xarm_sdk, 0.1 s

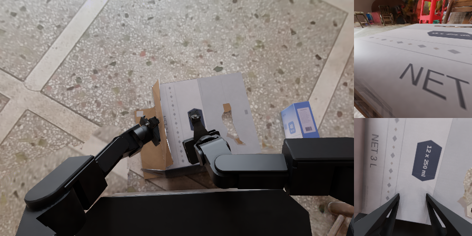R 332 -34 170, 27 10 -96, 30 -95 -1, 56. L 433 46 85, 52 -82 -24, -84 -54 -1, 0. Camera 226 64 950, 23 -5 -97, -5 -100 4
right.set_servo_cartesian([331.7, -33.7, 169.9, -179.2, -16.8, 17.1])
right.set_gripper_position(474)
left.set_servo_cartesian([433.1, 46.4, 85.4, -178.8, -76.0, -58.7])
left.set_gripper_position(0)

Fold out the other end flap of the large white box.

right.set_servo_cartesian([327.8, -38.6, 164.9, -179.5, -15.9, 16.7])
right.set_gripper_position(480)
left.set_servo_cartesian([432.8, 39.8, 86.3, -178.6, -76.1, -59.1])
